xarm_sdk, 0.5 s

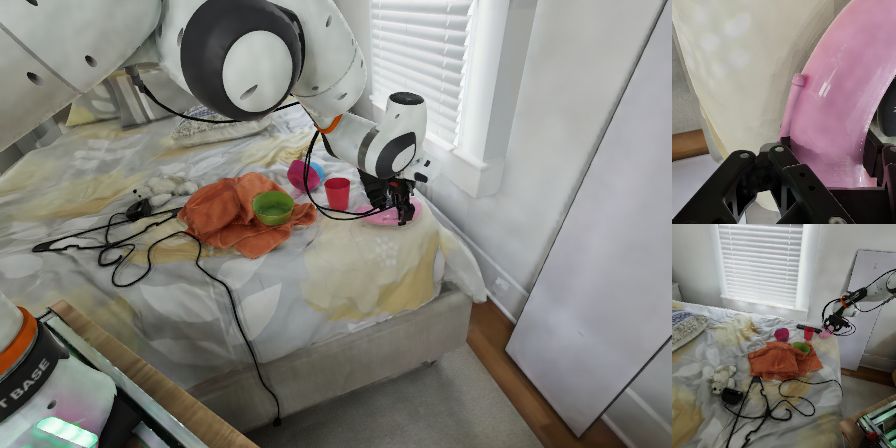R 746 -149 13, 20 11 -97, 73 65 23, 51. Camera 44 -428 535, 67 47 -58, 52 -85 -9
arm.set_servo_cartesian([746.2, -148.7, 12.6, 166.9, 2.8, 131.0])
arm.set_gripper_position(491)

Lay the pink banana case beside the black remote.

arm.set_servo_cartesian([747.3, -142.8, 15.7, 166.1, 1.3, 131.6])
arm.set_gripper_position(105)
